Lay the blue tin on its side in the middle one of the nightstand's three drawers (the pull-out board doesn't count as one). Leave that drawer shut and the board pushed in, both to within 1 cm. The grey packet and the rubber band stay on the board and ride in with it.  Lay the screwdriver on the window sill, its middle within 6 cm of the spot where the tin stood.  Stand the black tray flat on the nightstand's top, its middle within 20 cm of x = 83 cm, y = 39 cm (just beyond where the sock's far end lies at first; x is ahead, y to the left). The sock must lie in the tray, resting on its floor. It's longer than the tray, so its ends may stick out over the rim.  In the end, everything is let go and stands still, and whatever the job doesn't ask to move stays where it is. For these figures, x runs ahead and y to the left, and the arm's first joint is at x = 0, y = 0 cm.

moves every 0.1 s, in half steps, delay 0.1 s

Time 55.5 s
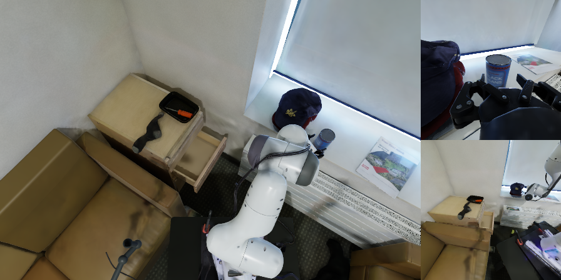C563 R640813407586524545546500411089e550694331

R529520524
R526518521
R520516519
R520514519
R519514517
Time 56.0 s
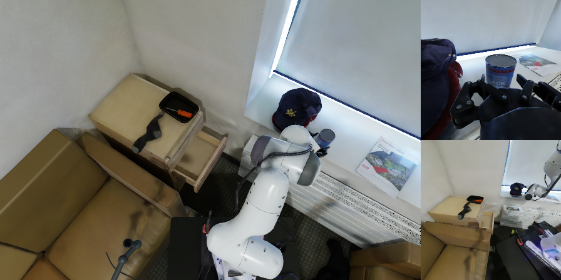C563 R645815410586524544546500411089e553698333

R518514516
R518514516
R517514516
R510512513
R507510510
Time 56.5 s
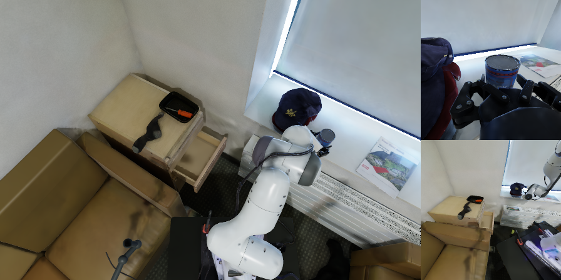C563 R649816412586524544546500411089e555701333

R502508508
R501508506
R499506507
R498506505
R498504505
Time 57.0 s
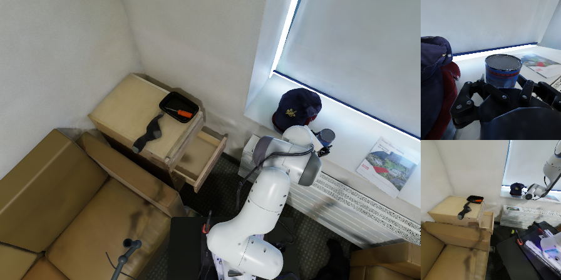C563 R649817412586525545546500411089e555701334

R498502505
R497502504
R495502504
R495500503
hold
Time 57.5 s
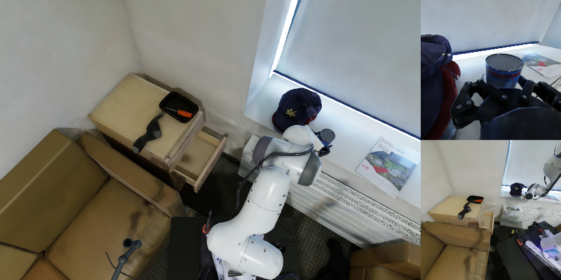C563 R649817413585526545547499412089e555702334

hold
hold
R503500496
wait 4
R499500498503502501460
R499500498503502501460
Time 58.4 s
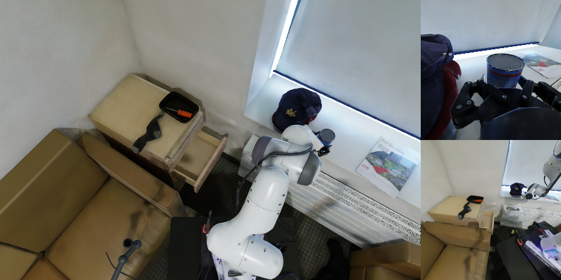C563 R649817413585526545547499412087e554702334

R499500498503502501460
R499500498502502499460
R499500498502502499460
R499500498502502499460
hold
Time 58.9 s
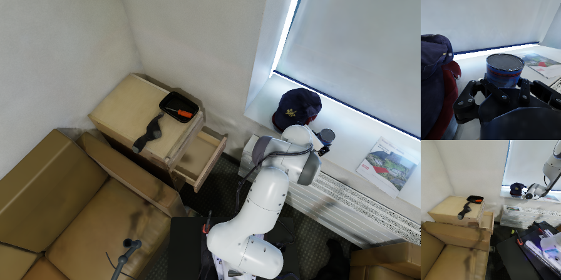C563 R649817413585526545547499412076e554702334

hold
hold
hold
R499466498
R499430498
R497430499
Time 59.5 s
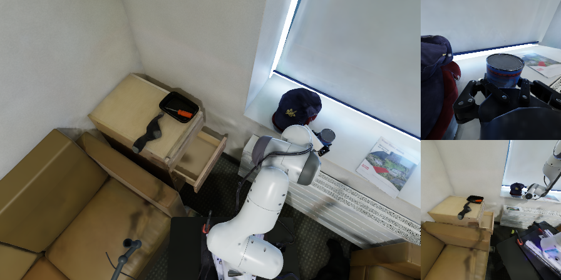C563 R649817413586526545546500411076e554702334

R497432499
R496442497
R498454496
R498460496
R498464496
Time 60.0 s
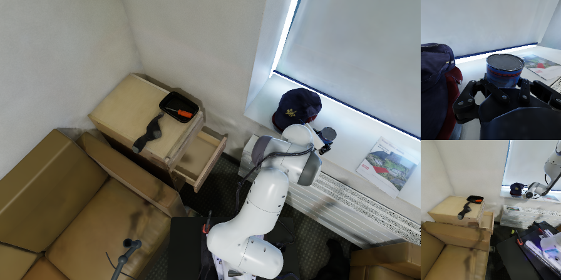C563 R649812413586525545546502411076e553699333

R501470497
R499482498
R500494500
hold
R501506502
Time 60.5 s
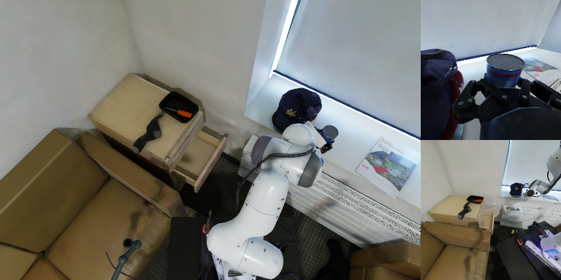C563 R649808413586526545546500411076e552695331

R504506503
R504504505
R504504505
R484504481502502504490
R467502458501506506490
R448500436502508508490
R449490440503508507490
R443480436505508506490
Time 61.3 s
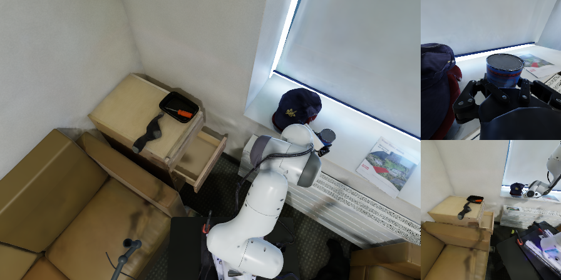C563 R644811407586530542544500410076e551692330

R439472432508510507490
R433472423511512508490
R443472436510510506490
R436474444511514508490
R426474451511516510490
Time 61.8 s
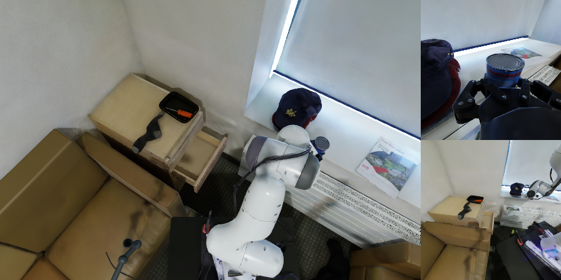C563 R634811396586536536538502408076e546685325

R414476454510520513490
R426476466509514509490
R423476473510516511490
R421476478509518514490
R413478479508522516490
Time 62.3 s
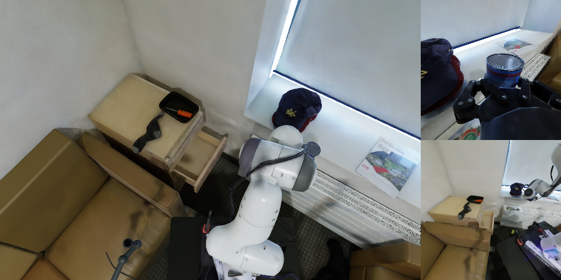C563 R621811390586542529528509404076e541680322

R430478487506516513490
R424480494505516515490
R421484498504520518490
R413486499503522521490
R405488505504522522490
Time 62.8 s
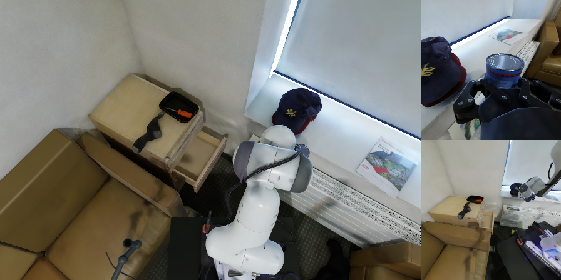C563 R604811387583553516510514401076e536676318

R401488507507522523490
R403488506507522523490
R405488505505522524490
R405490505505524524490
R407490509505524524490
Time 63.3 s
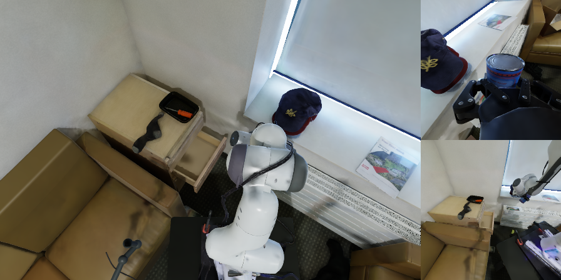C563 R587812387577564505493516402076e532673317

R408490511507522523490
R409488514507522523490
R410488516507522523490
R408488517507524523490
R409490519507524523490
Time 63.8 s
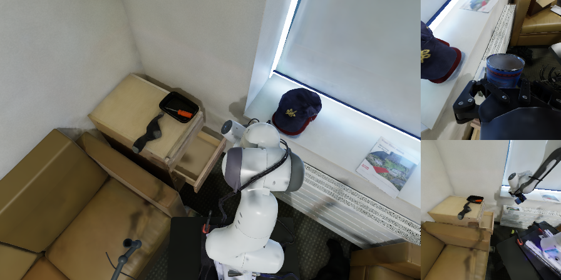C563 R566814387563577494471516406076e529672315

R409490519506524522490
R411492518504522522490
R411496518504522522490
R411498518504522522490
R437496517503516516490
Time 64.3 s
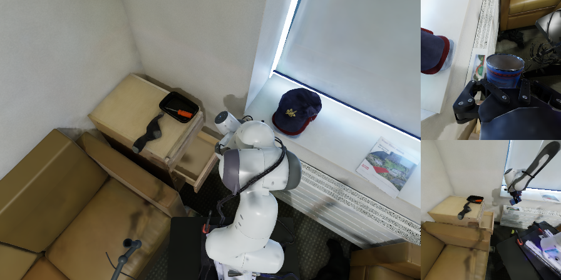C563 R549815388549586488456513411076e527672315

R438502518503516516490
R432508521504516518490
R419516525506520522490
R433516527507516519490
R430524531508516521490
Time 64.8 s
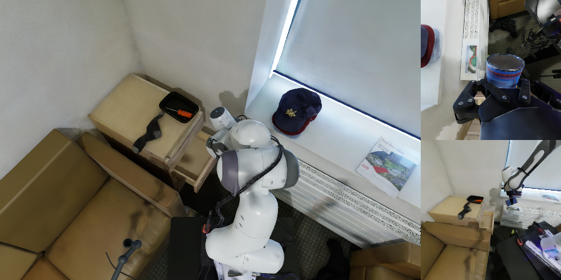C563 R535816389538591485447509416076e526672315

R425532533510516522490
R415538536511518523490
R431532533509516520490
R429536536509516520490
R426538540510514522490
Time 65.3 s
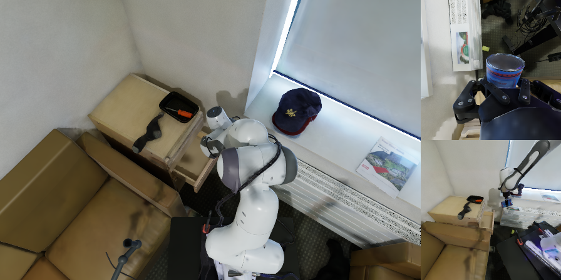C563 R521821391526596486441505420076e526674319

R419544543511514523490
R431538537509512520490
R432544539510510522490
R429548542510510522490
R422554546513510523490
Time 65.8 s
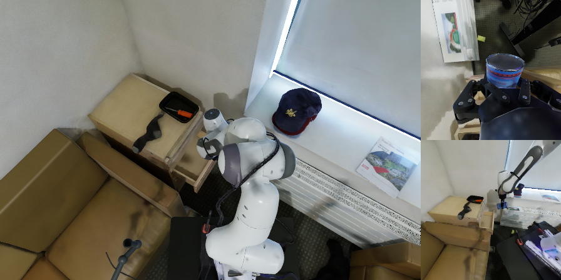C563 R508829395514599491438501422076e527679325

R434546543509510520490
R435550544511506519490
R432556548513504518490
R427562552516502519490
R437552545514502515490
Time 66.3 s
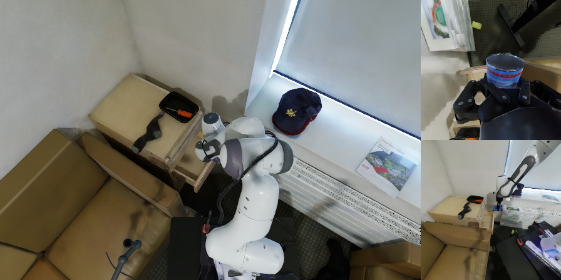C563 R498837399504600495437499422076e528686331

R438558547514500515490
R437562550514498515490
R433568554517498516490e490574549
R444558549515500513490e488564541
R444562549515498513490
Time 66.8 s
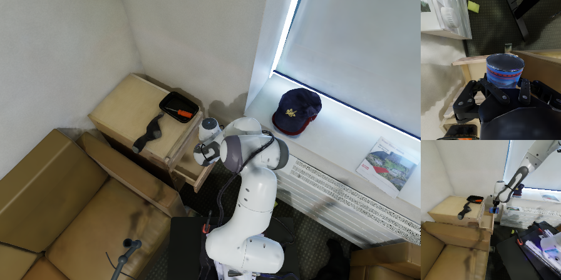C563 R486849404493600502440498420076e528696339

R440564551515498513490
R436570552516498515490
R446560545513500514490
R449570542512500512490
R452576543512500512490
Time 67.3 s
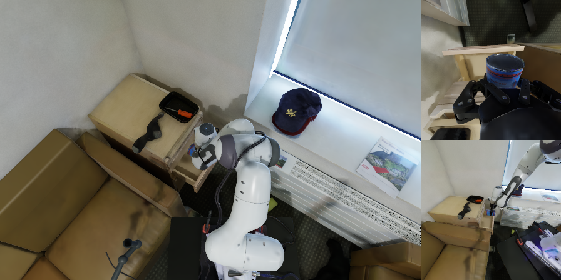C563 R478859408487599507443498418076e525707344

R452584543513498514490
R458572538512500512490
R464580532511500510490
R471586532509500509490
R470594530508500507490
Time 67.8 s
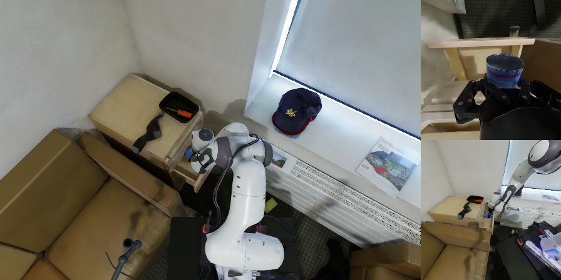C563 R472872411482598511445499417076e522720349

R473578528508500507490
R479584526507500506490
R484588523507500506490
R488598521507500506490
R489582519507500506490
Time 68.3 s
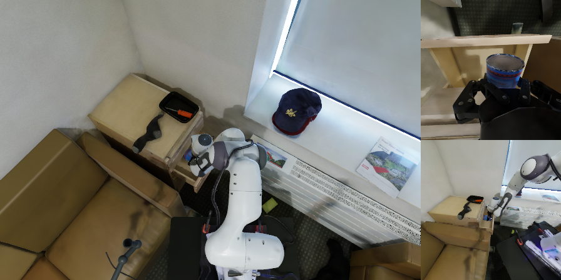C563 R470886413481597511445499417076e520734351

R489588519507500506490
R489592519506500504490e507610492
R489596519506500504490
R490584516506502504490
R489578514504504505490
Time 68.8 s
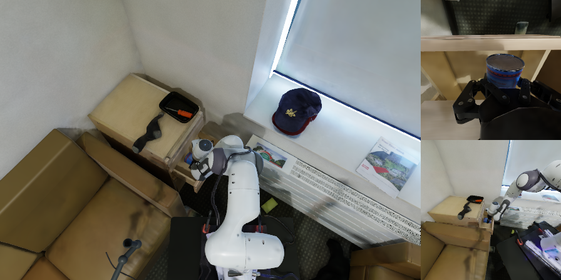C563 R470903413480597513447500416076e519750350

R486568513503504505490
R485560514503504505490
R487552510
R491546509
R493538508
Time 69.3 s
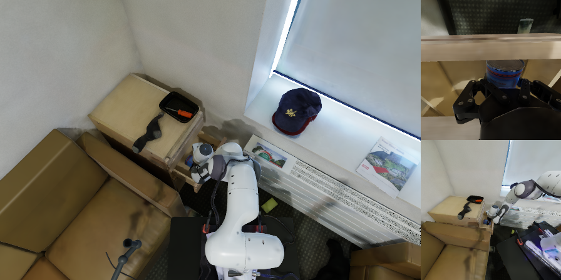C563 R470913414479597514446501416076e519762348

R493534508
R494530505
R493528503
R495528503
R495524503e494530487
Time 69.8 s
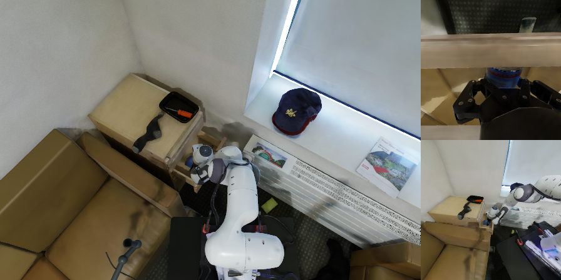C563 R469917415479597515446501416076e519767346

R494520501e494524492
R494514501
R496510500
R497510499
R499510498
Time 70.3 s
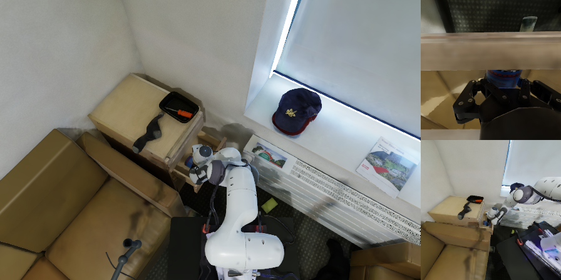C563 R469918415479597515446501416076e518769346

R499510498
R499506498
R497504499
hold
R496498502
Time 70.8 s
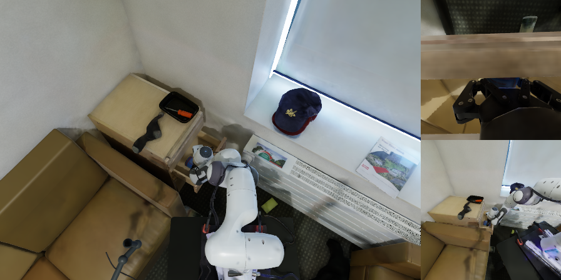C563 R469920415479597515445501417076e518770345

hold
hold
hold
R503500496
R503500496
hold
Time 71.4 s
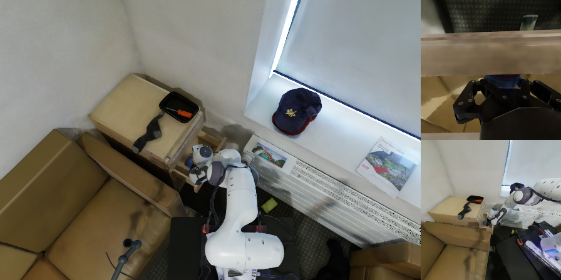C563 R469920415478597515445501417076e518771345

hold
hold
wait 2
R501498497500500500514
R501498497500500500513
R501498497500500500513
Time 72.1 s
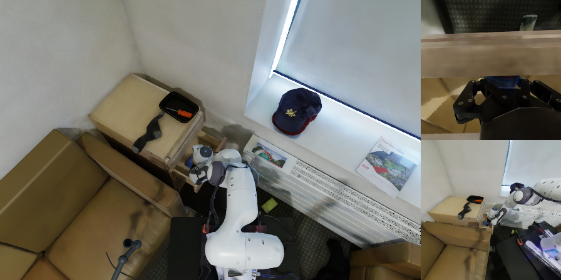C563 R469920415478596515445500417078e518771345

R501498497499500498509
R505500496
R505502496
R505502496
R505502496
R505502496
R505500497
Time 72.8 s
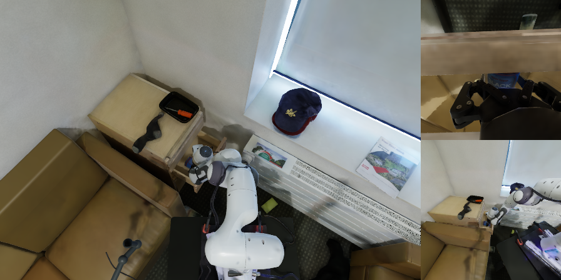C563 R468919415478596515445500417089e518771345

R504500498
hold
hold
hold
hold
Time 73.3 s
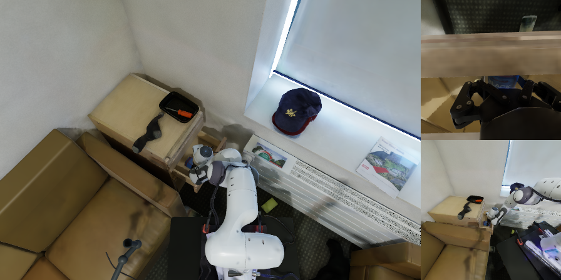C563 R469919415479597514445500416089e518770345

hold
hold
hold
hold
hold
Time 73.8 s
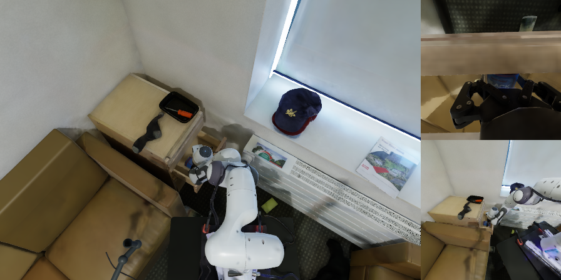C563 R469919415479597514445500416089e518769346

R501456502
R501414502
R500374500
R501348497
R515344475
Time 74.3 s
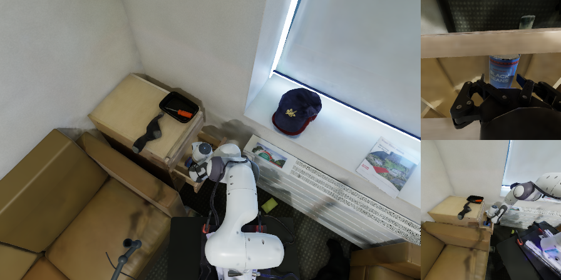C563 R468910417480597515444501417089e518760348

R529348453
R548390429499494503500
R561426414500494504500e545396501
R564456410501494506500
R560478412502494508500
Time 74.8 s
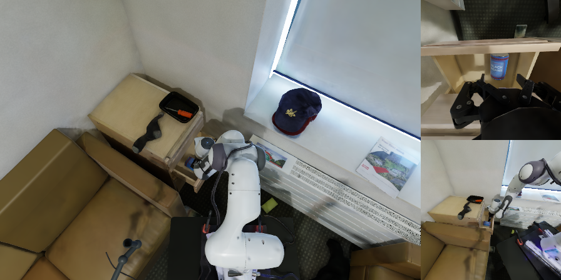C563 R478889409482597514444502417089e521735351

R554488417502494508500
R544492426502492508500
R538504431502492510500
R534514437504492509500
R527520445505492511500
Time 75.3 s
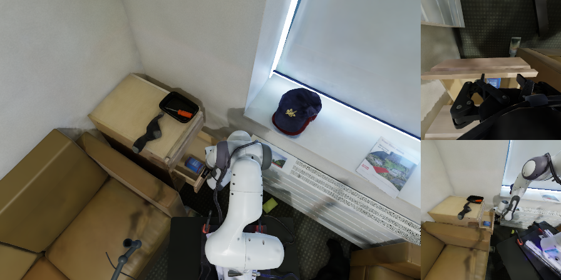C563 R492890396482598512445500417089e525731351

R501544469505492511500
R472568493507490510500
R451588510508490512500
R440576524510490513500
R435556531510490513500
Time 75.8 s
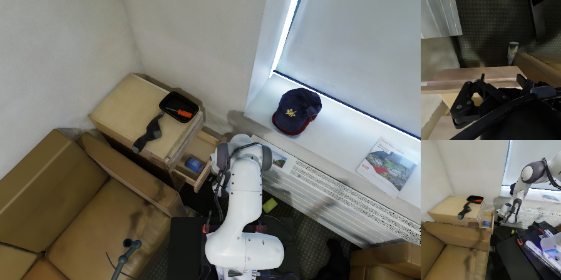C563 R496899389482598511445499417089e525736351

R431536537510492513500
R430522540510492513500
R432518539510492511500
R435518535509492509500
R421518540509494514500
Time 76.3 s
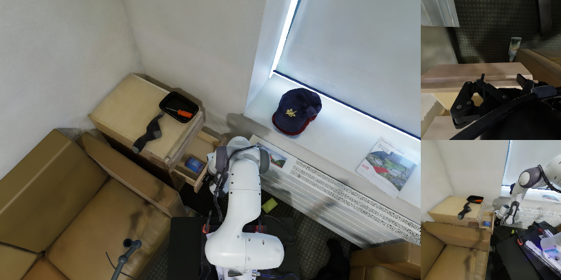C563 R491901393479597514445500416089e524742351

R406520549510494517500
R391518559512494521500
R373516569516496525500
R372512572517496527500
R371512574517496527500
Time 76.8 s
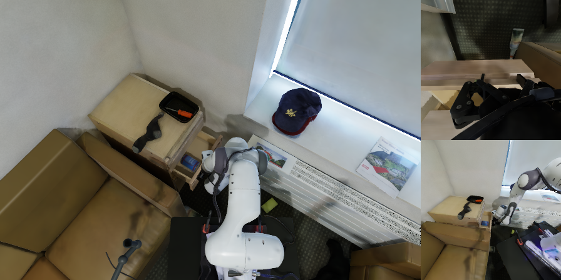C563 R480902399474595516446500416089e523746351

R373510573517496527500
R382510574517496527500
R385508575519496526500
R391506574519496526500
R403506571518496525500
